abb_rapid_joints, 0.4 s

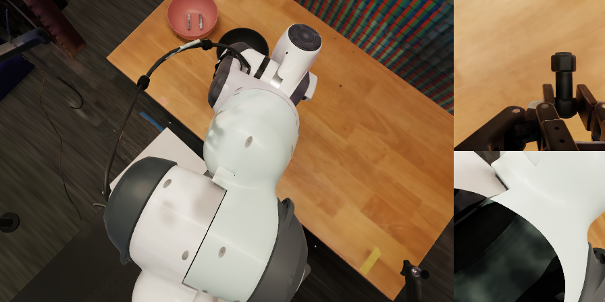R joints -4 6 23 -137 4 137 36, 437 173 119, -13 5 -99, 34 94 1, 21. Camera 139 22 1006, 14 14 -98, 71 -71 0
MoveAbsJ [-3.8,5.8,23.1,-137.2,4.3,136.9,36.1], vmax, fine, tool0;
g_MoveTo 20.5;

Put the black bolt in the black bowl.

MoveAbsJ [1.0,19.5,24.7,-118.8,-3.5,127.5,34.8], vmax, fine, tool0;
g_MoveTo 0.1;
